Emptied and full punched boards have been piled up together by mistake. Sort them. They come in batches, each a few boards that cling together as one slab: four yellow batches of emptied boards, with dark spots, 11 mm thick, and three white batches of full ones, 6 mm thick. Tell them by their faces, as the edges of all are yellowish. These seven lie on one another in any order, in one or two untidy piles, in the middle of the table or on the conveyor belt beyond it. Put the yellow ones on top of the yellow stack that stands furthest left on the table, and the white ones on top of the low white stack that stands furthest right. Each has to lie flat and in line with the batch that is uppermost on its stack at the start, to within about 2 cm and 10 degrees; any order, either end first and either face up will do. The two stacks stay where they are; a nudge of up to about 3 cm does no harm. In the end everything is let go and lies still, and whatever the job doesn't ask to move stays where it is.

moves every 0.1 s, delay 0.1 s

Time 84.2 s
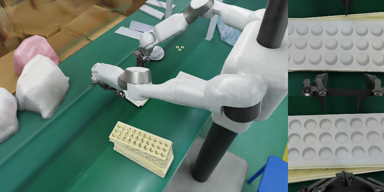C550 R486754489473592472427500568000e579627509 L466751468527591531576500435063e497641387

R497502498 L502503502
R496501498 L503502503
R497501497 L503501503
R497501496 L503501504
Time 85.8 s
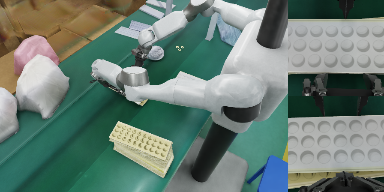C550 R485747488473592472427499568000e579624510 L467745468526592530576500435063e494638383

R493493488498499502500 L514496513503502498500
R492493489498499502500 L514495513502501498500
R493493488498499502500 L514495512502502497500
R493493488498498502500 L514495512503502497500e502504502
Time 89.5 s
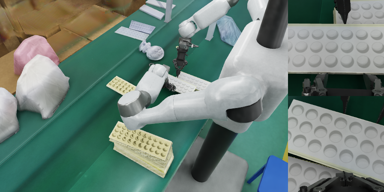C550 R561742496490592463403499522000e636609524 L547740474532581549585499447063e492650362

R533495492497493502500 L547488512506500497500e503501514
R534495490497493502500 L547489511506501497500
R532495490497493502500 L546489511505500497500
R532495489497493501500 L546490510505499497500
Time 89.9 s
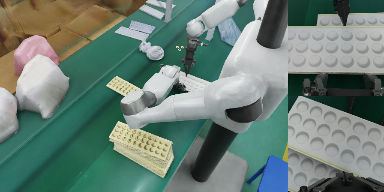C550 R576742498494592462401499513000e648610522 L562740475532579552586499448063e495654366

R532496491497493501500 L546488512506499497500e507504518
R530496490497494502500 L543489511505499497500e505499520
R529497489497494502500 L541490511506500498500
R530498489497494503500 L542492511506499497500
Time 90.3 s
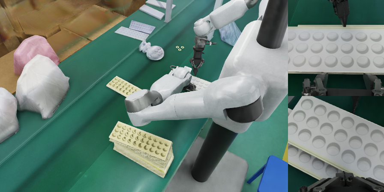C550 R590743500498593462400499504000e659612519 L576740476532576556587500450063e498657370

R524502488496495502500 L537496509505499497500e510506517
R517505487496496502500 L529498509504499497500e506499519
R506506487497497502500 L517499510504500499500
R500506487497499502500 L511499510504500499500
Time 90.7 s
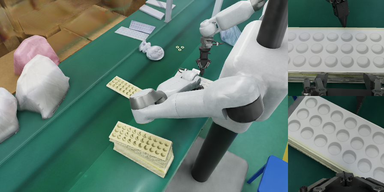C550 R597745500500592462400499499000e664613517 L584743476533575557587499451063e501659374

R496504487497500502500 L508497511504500499500
R495503487497499502500 L507495511504500499500e500493511
R497501490497499501500 L505494509503501499500e498490511
R498499493498499501500 L503494506
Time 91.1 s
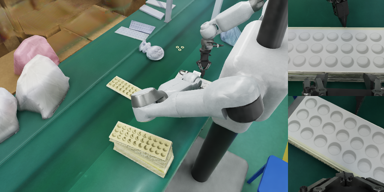C550 R598748500500592462400500499000e663613517 L585746476533575557587499451063e501659376

R500498496 L502495503502500499500
R503499500499500500500 L501497500501500500500
R504498503 L498495497e495490502
R504497506 L496495494e493488500
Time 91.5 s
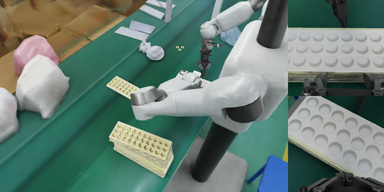C550 R599747500501592461400500498000e664614517 L585744475533574558587500451063e500657376

R503491507 L495490494
R502485506 L498485495
R498482503 L499481498
R497482500 L500481500
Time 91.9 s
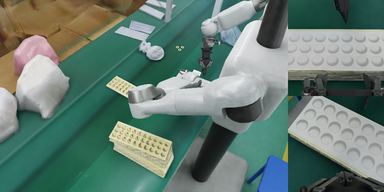C550 R601743502501592461400501499000e668614515 L584740474533575558587500451063e498653376

R497489499 L499489501e495487505
R497495499 L499495501e497490506
hold
hold
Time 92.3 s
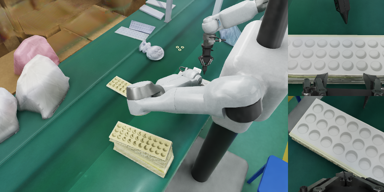C550 R600740502501592461400500499000e670615514 L583737474533574558587500451063e496650376

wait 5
R494500500500501500500 L495500500
R488500500 L489500499
R477501500500503500500 L475500499499500501500
R469502499500505500500 L465501499498501501500e488477494
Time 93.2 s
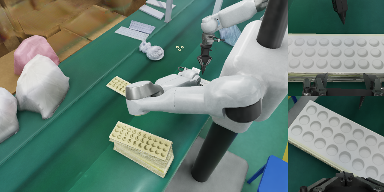C550 R594740501498592460400499503000e667614515 L580737473534575557587499450063e495647375

R476501499501503499500 L469500501e490478497
R476501499501503499500 L468501500
R469501499500504500500 L467502497498501501500
R464501499500504500500 L458502499
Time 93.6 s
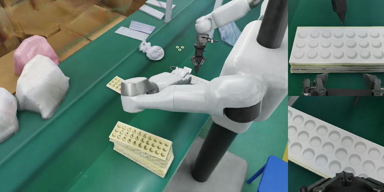C550 R583740500495592460401499510000e657611520 L567737472534576555586499449063e491641372

R478502500 L472500501
R477502500501503499500 L473501499
R470502499501505499500 L469501498499501501500
R463500498500504500500 L457501499498500502500e494482493
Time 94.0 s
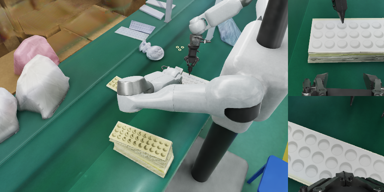C550 R572740500493592461401499517000e646609523 L556737472534577554586499448063e489636369

R477501499 L472500501
R477502500501503500500 L473501500
R470502499501505500500 L469501498499501501500
R463501498500505500500 L457501499
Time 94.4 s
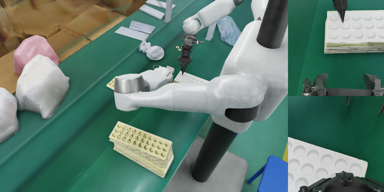C550 R559740499490592462403499524000e636609524 L542737472533578553585499448063e487630367

R476501499 L471500500499500502500
R476502499501503500500 L472502499
R470502498501505500500 L469501498498501501500
R462501497500505500500 L458501499
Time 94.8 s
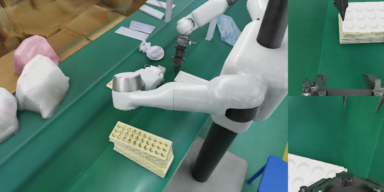C550 R548740499487592462405499531000e627609525 L531737471533579551585499447063e486627366

R475501498 L471500500
R476502499501502500500 L471502499499500501500
R470503499501504500500 L469501498
R461502497500505500500 L457501499499500502500e499500496
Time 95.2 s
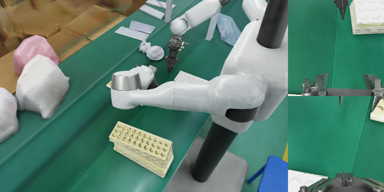C550 R538740498486592463406499535000e619610524 L521737471533580550584499446063e486625365

R475502498500503500500 L471501499e500503496
R476504498501503500500 L473503500499500501500
R470505498500505500500 L471505499
R462505497500505500500 L459506499498500502500
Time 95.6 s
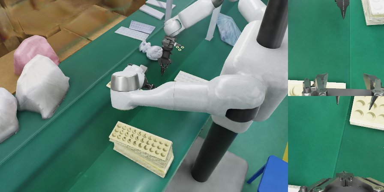C550 R527741497483592464409499541000e610611523 L510738471533581549583499445063e485625364

R475505498 L471505498
R475506497501503500500 L473504499e501506501
R469508498500505500500 L469506498499501501500
R462508496500505500500 L460508499
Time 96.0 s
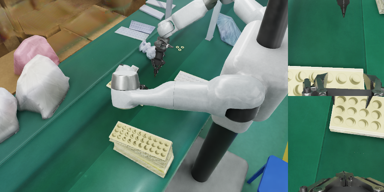C550 R516742497481592465412499547000e602614521 L498740470532582547583499444063e486626366

R475506497 L472506500
R475507496500503500500e482513493 L473508497498500501500
R469508498500505500500e479516490 L470509497
R465509496500505500500 L462509498498500502500
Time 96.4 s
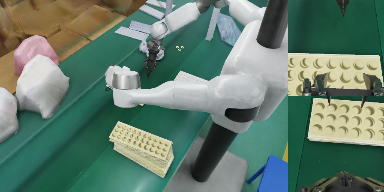C550 R503745497478592467416500554000e592619517 L485742470532583545582499443063e487629370

R475507495 L470507497
R479506496500502500500 L478506498e504513505
R481506497500503500500 L480506498e505515505
R481505497 L481505499
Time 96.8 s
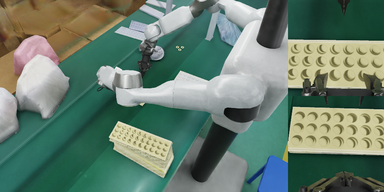C550 R494747496477592468418500557000e586623514 L476744469531584544582500443063e489632373

R485505497500502500500 L484503500499500501500
R487504498 L487504499
R490504498 L490504499
R493502498501501500500 L493504497
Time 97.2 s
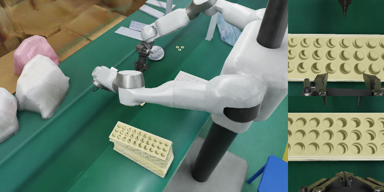C550 R490748496477592469419500559000e582625512 L471745469530585544582500443063e490635376

R494502498 L495503498
R495502498 L496503499
R494502498 L495503499
R494502498500501500500 L495503498
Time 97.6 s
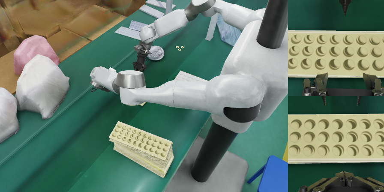C550 R489748495476592469420499559000e581625511 L469745469530585544582500443063e491636377

R494502498 L495503498e503509501
R495502498 L496503498e503509501
R497502499 L498502500
R498502498
